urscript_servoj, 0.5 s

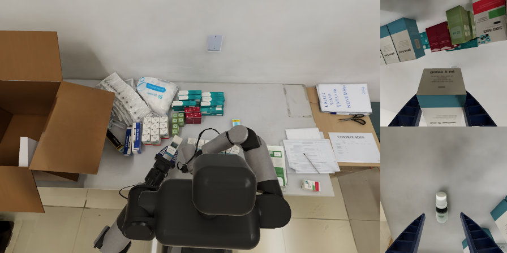R joints -97 -13 105 -99 98 -74 99, 230 -28 66, 5 -25 -97, 98 19 0, 55. L joints 29 36 -21 -113 10 -17 -83, 321 172 140, 90 -41 -15, 43 88 20, 50. Camera -16 45 1218, 41 2 -91, 3 -100 -1
servoj([-1.6972, -0.2335, 1.8273, -1.7293, 1.7172, -1.2899, 1.7246]) # right
rq_move(118) # right
servoj([0.5094, 0.6198, -0.3687, -1.9799, 0.1826, -0.2881, -1.4507]) # left
rq_move(131) # left

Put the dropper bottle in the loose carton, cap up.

servoj([-1.6827, -0.2217, 1.8318, -1.7100, 1.7278, -1.2858, 1.7203]) # right
rq_move(116) # right
servoj([0.5270, 0.5831, -0.3498, -1.9900, 0.1502, -0.2698, -1.4551]) # left
rq_move(149) # left
